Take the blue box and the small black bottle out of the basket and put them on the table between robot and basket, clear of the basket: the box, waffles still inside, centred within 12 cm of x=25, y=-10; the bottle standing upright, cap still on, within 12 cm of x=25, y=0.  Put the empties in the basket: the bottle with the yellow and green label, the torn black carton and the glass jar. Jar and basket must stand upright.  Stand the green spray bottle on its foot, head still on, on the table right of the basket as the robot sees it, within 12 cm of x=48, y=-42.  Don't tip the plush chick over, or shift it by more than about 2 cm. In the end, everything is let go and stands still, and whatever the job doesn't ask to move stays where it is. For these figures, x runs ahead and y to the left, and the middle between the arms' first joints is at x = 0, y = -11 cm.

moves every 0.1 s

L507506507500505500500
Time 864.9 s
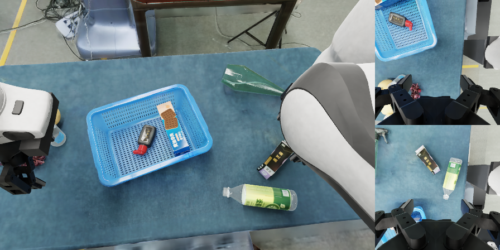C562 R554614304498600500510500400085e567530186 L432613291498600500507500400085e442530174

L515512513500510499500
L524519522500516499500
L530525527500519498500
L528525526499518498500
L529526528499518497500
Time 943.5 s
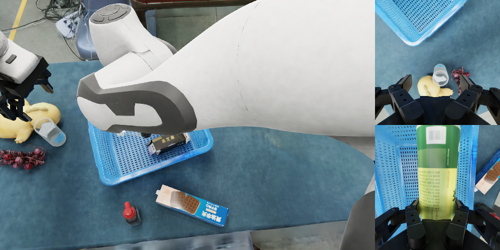C562 R471650330502600490533490406055e545533260 L405634337500600500466500406085e434524231

R464524531503497502490
R468531529503497501490
R471537528504496501490
R473540527504495502490
R479546521504495502490
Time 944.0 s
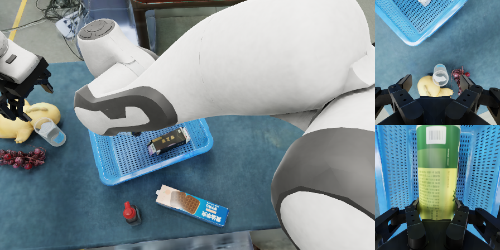C562 R462661336502600494539494408055e540541270 L405634337500600500466500406085e434524231

R485548516504495502490
R490545512504496502490
R491532511504497502490
R493527510504498502490
R494522509504499501490
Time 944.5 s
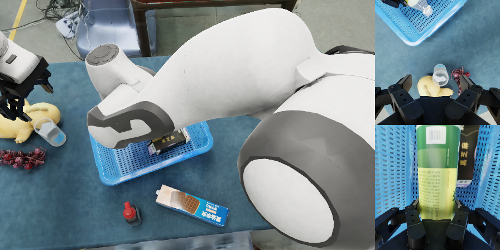C562 R460675337501600497544496410055e537548275 L405634337500600500466500406085e434524231

R495520508503499501490
R495519507503499501490
R495515507
R495514508
R495513508
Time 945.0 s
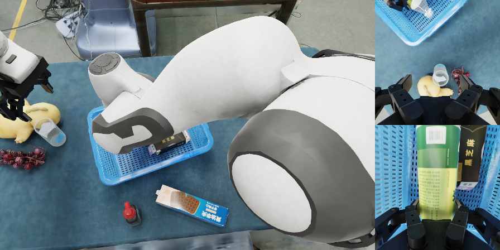C562 R460680337501600498545497411055e535550277 L405634337500600500466500406085e434524231

R495513508
R495513508
R495513507
R495511508
R495508508
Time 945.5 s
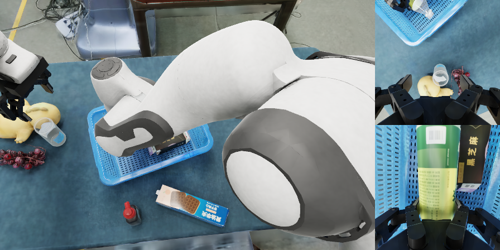C562 R460683337502600498546497411055e534552278 L405634337500600500466500406085e434524231

R495506508
R495504508
R495504508
R495504508
R495504507
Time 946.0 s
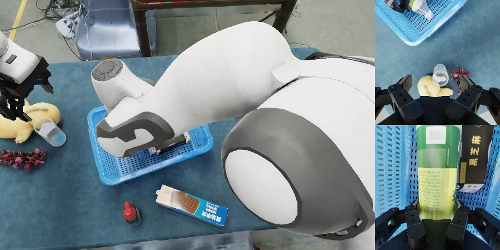C562 R460684337501600499545499411055e534552278 L405634337500600500466500406085e434524231

R496503506
R497501505
R498500503
R499499502
hold
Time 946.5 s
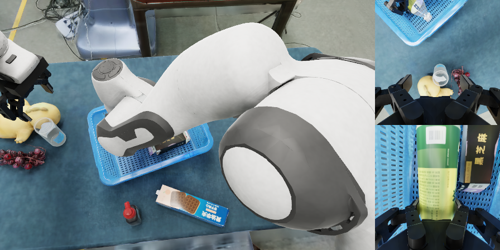C562 R459684339500600500545500411055e534553279 L405634337500600500466500406085e434524231

hold
hold
hold
R501500499500500500523
R500500499500500500523
R500500499500500500523
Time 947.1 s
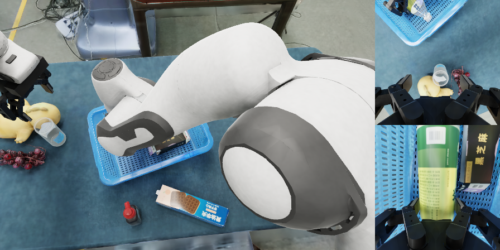C562 R459684339500600500545500411066e534553279 L405634337500600500466500406085e434524231

R500500499500500500516
R500500499500500500507
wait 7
R502487496
R504474493
R505456493499501502500
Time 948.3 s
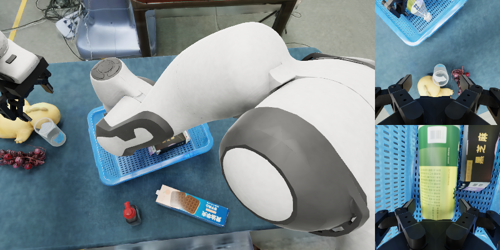C562 R458682339499600500545501411078e535552278 L405634337500600500466500406085e434524231

R507440492499503503500
R524437502498506506500
R541440512498508508500
R553453514497507509500
R557465511497506508500
